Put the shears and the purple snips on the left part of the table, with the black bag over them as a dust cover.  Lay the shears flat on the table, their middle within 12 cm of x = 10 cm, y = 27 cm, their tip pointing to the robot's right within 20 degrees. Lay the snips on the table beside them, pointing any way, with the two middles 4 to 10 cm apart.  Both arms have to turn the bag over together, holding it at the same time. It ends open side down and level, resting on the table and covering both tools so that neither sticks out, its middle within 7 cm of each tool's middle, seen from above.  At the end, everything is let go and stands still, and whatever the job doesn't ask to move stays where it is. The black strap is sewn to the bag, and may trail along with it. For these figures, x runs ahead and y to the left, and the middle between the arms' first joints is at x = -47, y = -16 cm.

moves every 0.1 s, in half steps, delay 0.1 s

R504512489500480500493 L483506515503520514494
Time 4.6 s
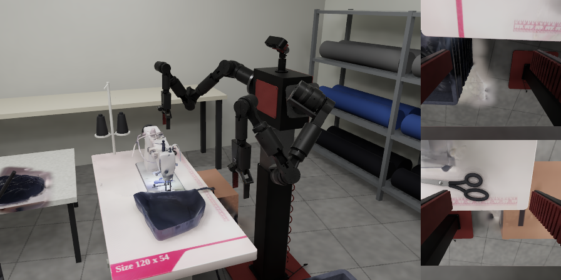C520 R432679790497600500465499594087e467649830 L535681584502600501460500592087e581654574

R508522479500460500493 L463514535507542526494
R509528476502456501490 L461516539505544530491e571506478
R509528476502458501495e495486535 L461516539505544530495e576508482
R511528476501458498491e492482538 L466516538505544530493
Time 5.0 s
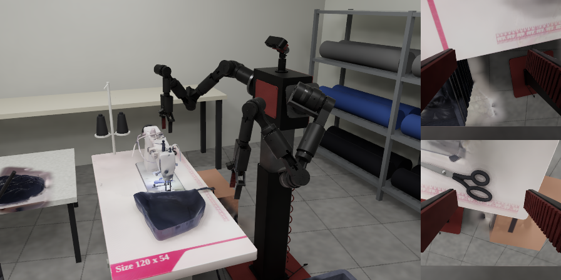C520 R434683785497600499441499581076e468649831 L528683589484599506489492599078e590655572

R510526480503454499494 L465516540508542529495
R509526478502456501491 L465516540507544531492
R511528476500456500495 L465518540507544533495
R509528476500456500491 L467518541507542533493
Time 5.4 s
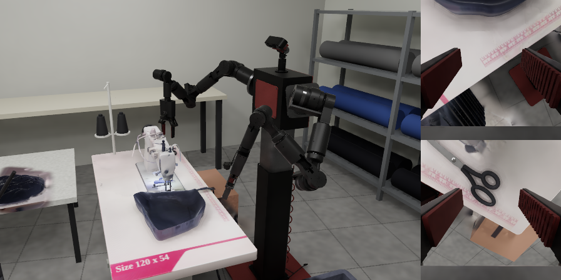C520 R436689780498600499417499556065e467646836 L519686597468593519526489596069e605656570

R509528476502458501494 L467516541507540531500e564512518
R511528476502458501491 L464516542508542529492e543514521
R510526474501456498495e493484508 L464516542508542529495
R510526474501456498491e491484507 L464514542511542528492
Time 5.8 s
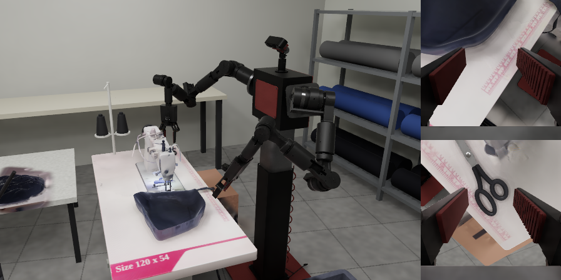C520 R439696775499600499403499525054e467646837 L512689603456583535559497581060e617658573

R509526476500456500495 L464514542511544528500
R509526476500458500491 L460512542510542530493
R509526476502460501495 L460510542510542530500
R507528481502468501493 L463512541509540527493
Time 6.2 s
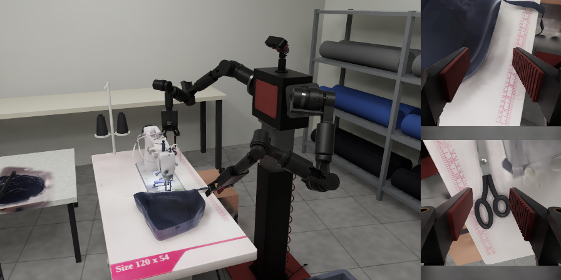C520 R441702769500600500400500491043e465643838 L505693611455571554582509556051e616661576

R506528485500476500500 L461514540510538525495
R503528493500488500500 L464522533507526516500
R501530496 L465528523505512508500
R500518500 L481518516502506505500
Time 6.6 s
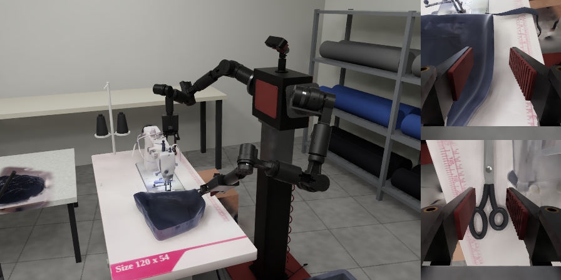C520 R442707767500600500403500477038e466643837 L498697616459562567591520537044e608663578

R502504501 L494504510
L496496509
L497498507
L497498507
L497498507
L498498506
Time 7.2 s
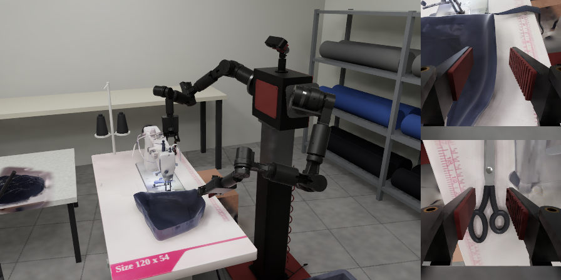C520 R442709767500600500403500476038e466644837 L496699617460561568591521535044e606663578

L499500504
hold
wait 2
R503524499 L490524513500498500500
R505546498 L480550529500496500500
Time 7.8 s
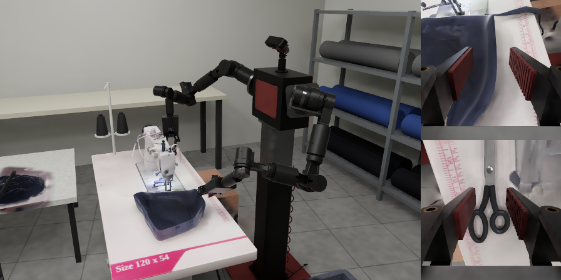C520 R442710766500600500403500477038e466644837 L496699618459561568591521535044e606664579

R504540500 L484550526
R504526501 L490538515
R502512501 L493526508
R500504500 L496520505
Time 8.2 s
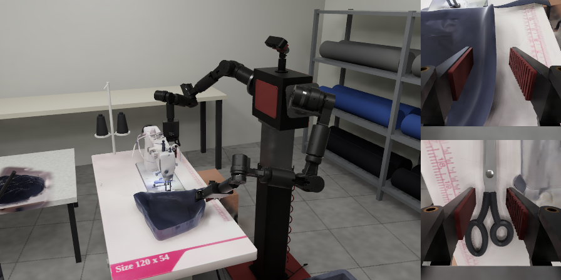C520 R442716766500600500403500477038e469647838 L493708622459561568591521537044e606666583

L497510501
hold
R500500500500500500462 L500500500500498500460
R500500500500500500462 L500500500500500500460
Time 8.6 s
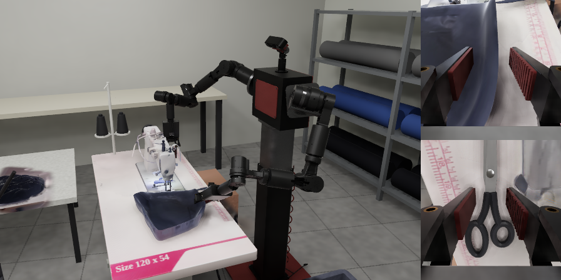C520 R442717766500600500403500477031e469647838 L492710622458561568591521537038e605667584

R502500501500500500475 L500502500500500500468
R500500500500500500481 L500500500500500500488
R500500500500500500481 L502500501500500500492
R500500500500500500481 L500500500500500500492
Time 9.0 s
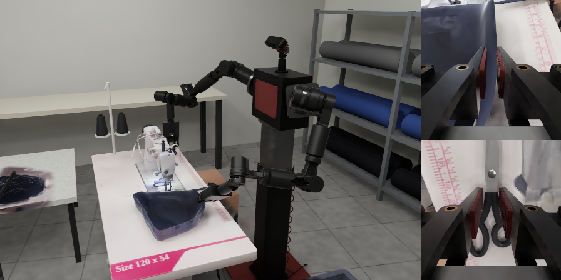C520 R442716766500600500403500477020e469647838 L492710623458560568591521537009e605667584

L500500500500500500492
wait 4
R502482501 L504498489
R504464501 L509494476
R506460502 L510492474
R502456501 L509488471
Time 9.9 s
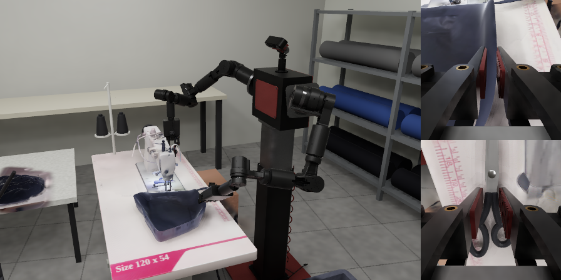C520 R444713767501600501403501477020e468646838 L493709620459561568591520537009e606666583

R502474501 L510476474
R498492499 L510466474
L504478484
L500492496
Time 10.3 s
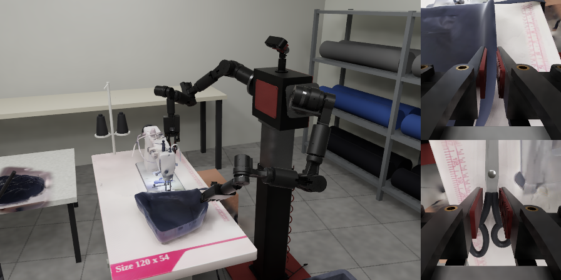C520 R444709767500600500403500477020e467645838 L495705615459561568591520537009e607664580

hold
hold
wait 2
R530492484500534500490 L488500482
R559484469500566500490 L477500465
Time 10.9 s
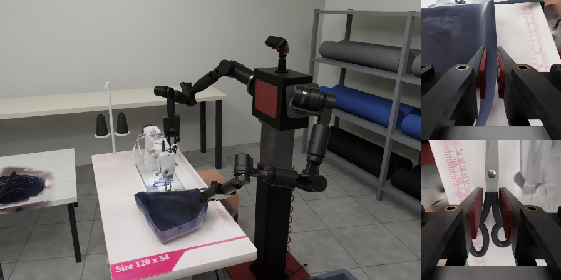C520 R444708767500600501401500483020e467646836 L495705614459561568591520537009e606664579

R565484454498570499490 L471500459
R562488451498572499490 L469498458
R547492439498572499490 L468498462
R536496428498572499490 L464498465500498500492
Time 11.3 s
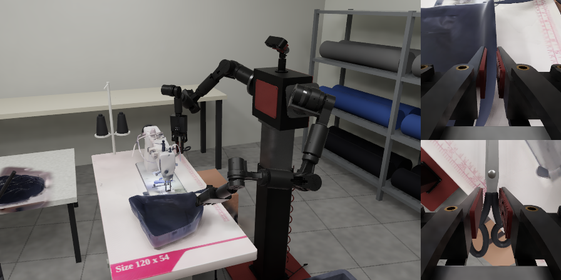C520 R457705758500600501408500539020e473653824 L490705606459561568591520537009e599661576

R534496423498574499490 L461498468
R532496422500574500490 L458498469500496500492
R532498422500572500490 L457498473
R532498422498572499490e540506419 L457500473500496500492
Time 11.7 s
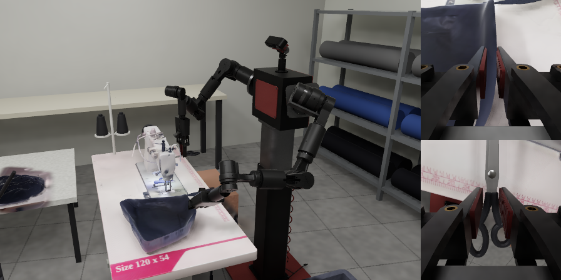C520 R462705743500600500445499584020e481658805 L482705600458561567590520538009e591658574

R532498424498574499490e543500422 L457498473
R532496424500572500490 L457498473500496500491
R532498422500572500490 L456498474
R532498422498572499490 L456498474500496500491
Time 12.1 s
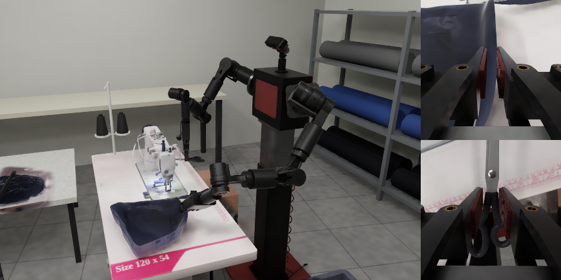C520 R469704728500600501500499600020e491659788 L474706594457561566589519541009e583654573

R533506414498574499490 L463500479
R533514405500574500490 L470504482
R530518400501572498490e540464430 L483508489500498500491
R532518396499572497490e528456434 L490508494
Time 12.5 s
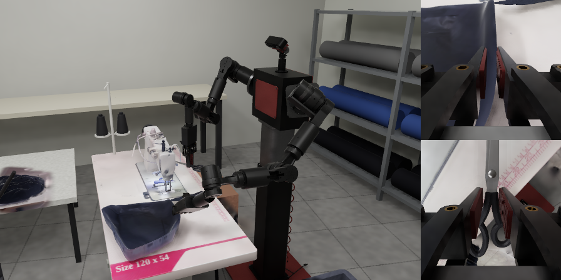C520 R475707710500600501556500583020e504655772 L467706590455561566589519542009e576650572

R528518399500570500490 L494510498
R530522402500568500490 L496512499
R522528431500544500490e507462464 L496514499
R516530459500522500490e487480489 L496514499
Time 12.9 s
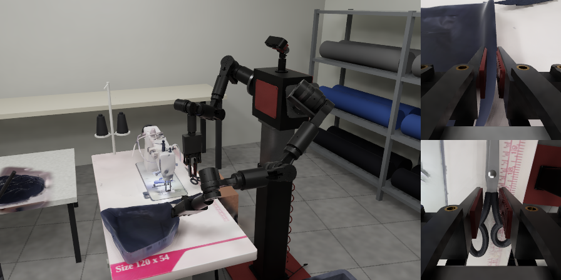C520 R480711690500600500590500543020e510646759 L466709589455561565588519543009e575649572

R502528484500510500490 L497506501
R501526498
R502514501
R500504500e483500506
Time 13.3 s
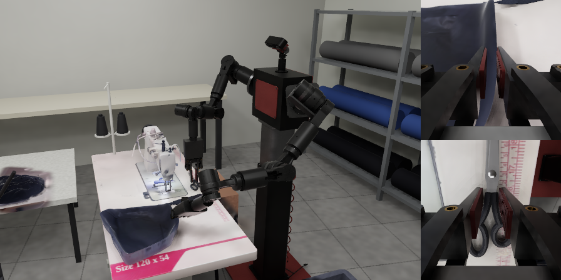C520 R481716686500600500593500536020e509644758 L466710589455561565588520542009e574649572

Re483498506
hold
hold
hold
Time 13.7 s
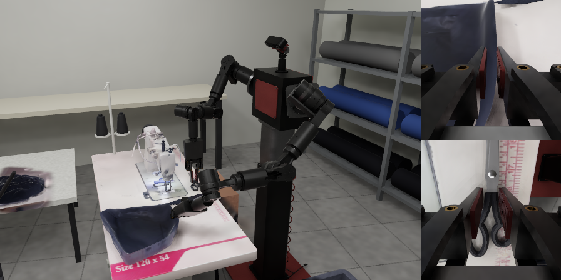C520 R481716686500600500593500537020e507644759 L466710589455561565588520542009e574649572

hold
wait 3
R499500502500500500521 L500500500500500500531
R500500500500500500521 L500500500500500500531
R500500500500500500519 L500500500499500502527
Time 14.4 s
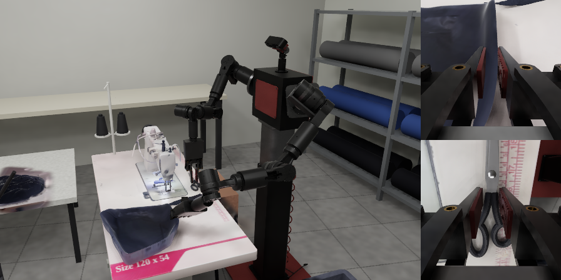C520 R481716686500600500593500536027e507644759 L465710589455561565588520543022e574649572

R500500500500500500506 L500500500499500502508
hold
hold
hold
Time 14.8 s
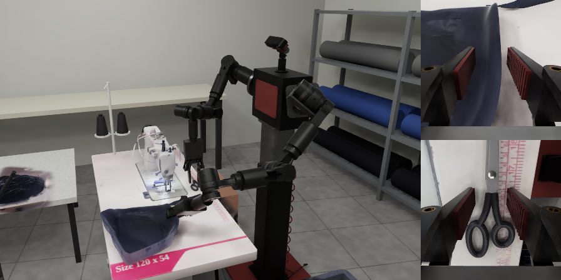C520 R481716686500600500593500536039e507644759 L465709589454561565588521543039e574649572

R499474504 L507472498
R498446506497498501500 L514444497
R498450506480488503500 L521444512499502497500
R497464507464478505500e464574593 L526450521497502497500
R497480514451472509500e460594635 L538470556491502490500
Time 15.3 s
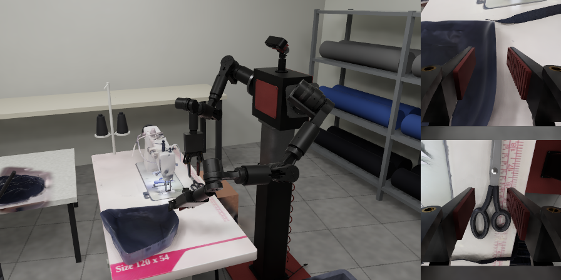C520 R481707686499599489591505542039e506649765 L468699590455561565588520543039e578650571

R495490519446464511500 L550486588487504484500
R501492520443464510500 L556496605485506483500
R502496522443466508500 L556498605485506483500
R498494521443468508500 L557498606485506483500
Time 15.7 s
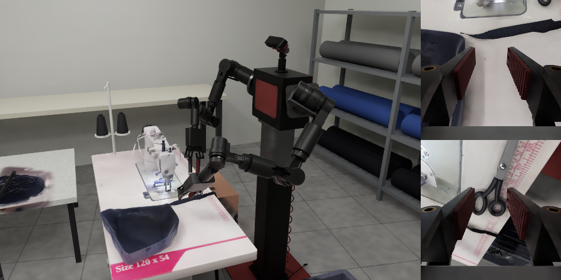C520 R481704687501587450575532558039e504667796 L477695608463571560590512541039e583654573

R499494523442468505500 L555494607485506483500
R499492530446470507500e533518652 L553496606485506483500
R498492538448472508500e532504628 L553494606485506483500
R497490568457484516500 L531500609485506488500
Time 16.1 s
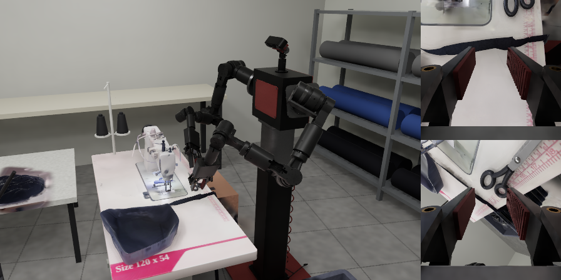C520 R482699691513558420554564555039e511675827 L490695629476582552592502539039e581657578

R493486594465496519500 L508506611484504492500
R502482610470496523500 L487512615484504492500
R499482618471500525500 L473516618483506493500
R499480620471500525500 L468518616482502495500
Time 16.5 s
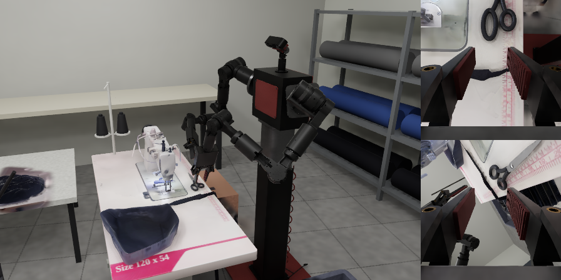C520 R481695710511536407536585538039e526673850 L490697652484589542593499538039e569657589

R499480620470500523500 L469518619482502495500
R496476616469500524505e589482526 L472520609484504496500
R496478616470502523505e574486509 L473520603486504497500
R494474614469502524505 L480530574493502497500
